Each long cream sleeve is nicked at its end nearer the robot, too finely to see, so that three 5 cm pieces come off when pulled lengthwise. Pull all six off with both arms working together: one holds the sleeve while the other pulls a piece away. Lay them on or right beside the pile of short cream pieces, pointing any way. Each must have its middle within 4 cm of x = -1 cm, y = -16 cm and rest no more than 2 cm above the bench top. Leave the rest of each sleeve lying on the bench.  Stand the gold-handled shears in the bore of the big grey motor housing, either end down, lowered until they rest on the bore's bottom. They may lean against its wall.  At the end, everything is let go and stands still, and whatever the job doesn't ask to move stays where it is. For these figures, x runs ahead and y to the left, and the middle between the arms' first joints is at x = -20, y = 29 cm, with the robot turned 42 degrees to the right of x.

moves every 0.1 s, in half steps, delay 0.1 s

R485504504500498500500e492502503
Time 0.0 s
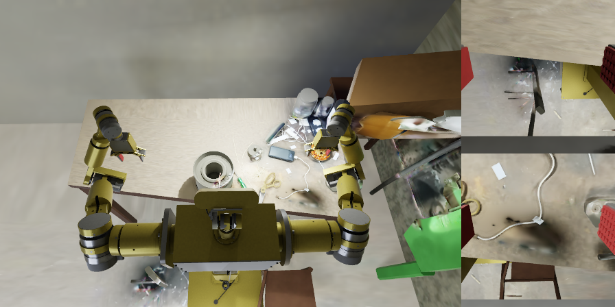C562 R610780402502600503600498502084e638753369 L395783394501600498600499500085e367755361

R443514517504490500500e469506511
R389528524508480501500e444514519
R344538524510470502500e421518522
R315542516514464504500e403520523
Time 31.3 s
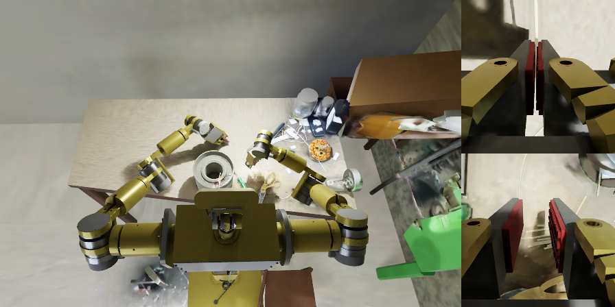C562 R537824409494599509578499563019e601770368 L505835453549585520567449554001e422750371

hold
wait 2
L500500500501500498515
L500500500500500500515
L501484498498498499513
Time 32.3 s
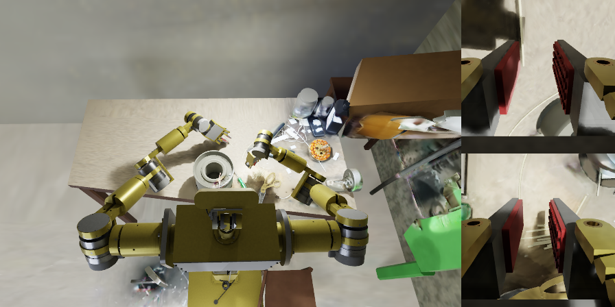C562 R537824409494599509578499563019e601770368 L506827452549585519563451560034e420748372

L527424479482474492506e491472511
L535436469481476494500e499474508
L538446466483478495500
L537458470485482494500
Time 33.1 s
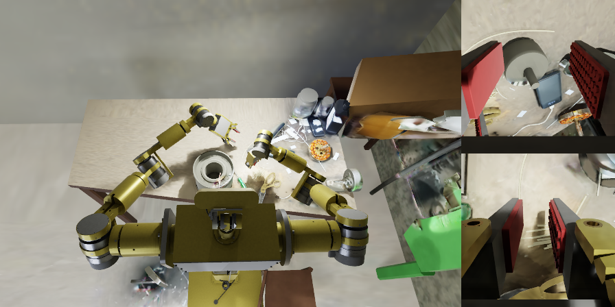C562 R537824409494599509578499563019e601770368 L516807443551585515539462584048e421742374

hold
R496508500e496500500
R487530501494498498500e485498500
R478552499490496493500e469496502
R477562499489496491500e461494500
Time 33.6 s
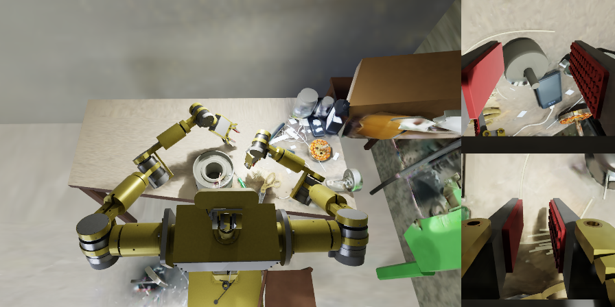C562 R536827409494600507577500563019e600770368 L516807443551585514539462584048e421742374

R480558496491496492500e465494500
R488538497493496495500e478496499
R496514498e492498499
hold
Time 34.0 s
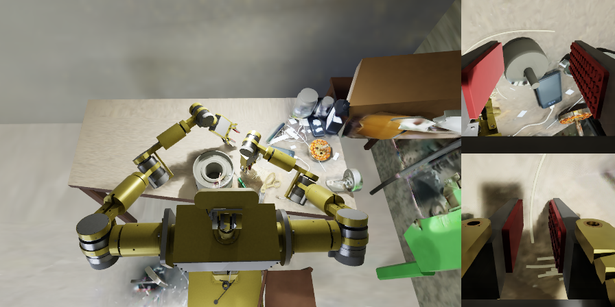C562 R532838408500600500575500566019e593769368 L517807443551585514539462584048e421742374

hold
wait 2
R499502497500502500494
R500502496500500500494
R502500496500500500495
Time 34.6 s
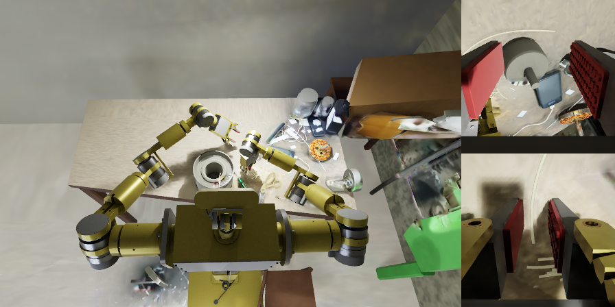C562 R532839408500600500575500566016e593769368 L517807443551585514539462584048e421742374

R502502496
R500502496
R501502494
R502502494e510498502
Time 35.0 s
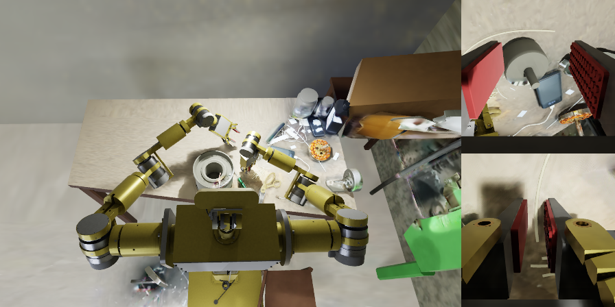C562 R532839407500600499575501566013e593770367 L517807443551585514539462584048e421742374

Re509496504
R502502501
R499504502
R500504500
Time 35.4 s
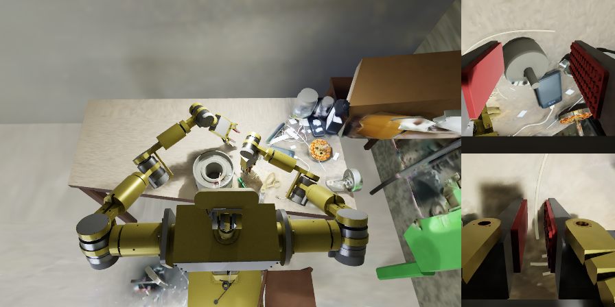C562 R532839407500600499575500566013e594770368 L517807443551585514539462584048e421742374

R500504500
R500504500
hold
hold
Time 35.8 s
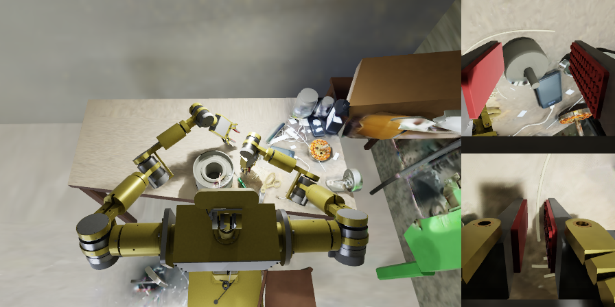C562 R532840407500600500575501566013e594770367 L517807443551585514539462584048e421742374

hold
hold
R500502500
hold
hold
hold
hold
hold
R500502500
R500504500
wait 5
R500500500
R500500500501500498494
R500500500501500498494
R500498500
R500498500500500500505
R500500500500500500505
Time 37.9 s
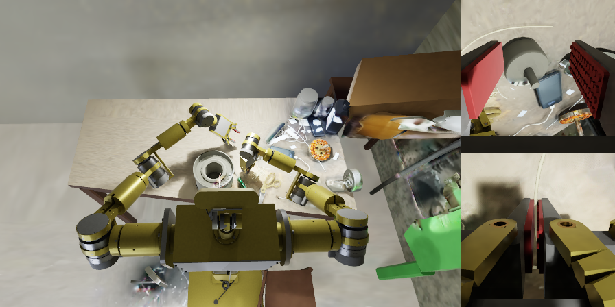C562 R532840407500600500575500566002e594770367 L517807443551585514539462584048e421742374

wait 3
R500496500
R500492500
R500476500
R500460500501500503500
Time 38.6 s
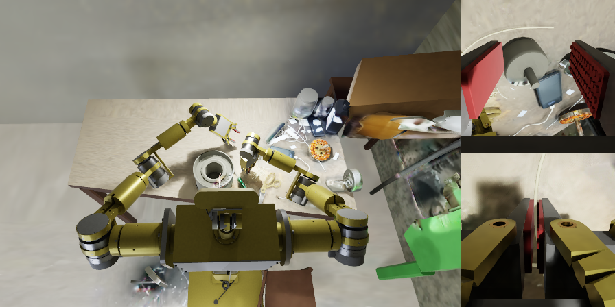C562 R533839406501600500575499566003e594769368 L517807443551585514539462584048e421742374

R497444501509502508500
R499434502515504511500
R501426503518504514500
R500418504520506515500
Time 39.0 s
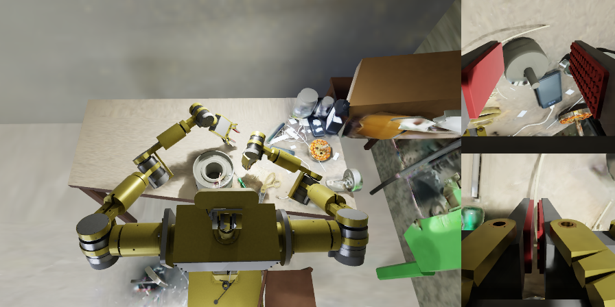C562 R532826407495600507577499564003e598769368 L517807443551585514539462584048e421742374

R512420512518506514500
R522424520518506514500e521510492
R531438529516506513500e524516489
R532452531514504513500
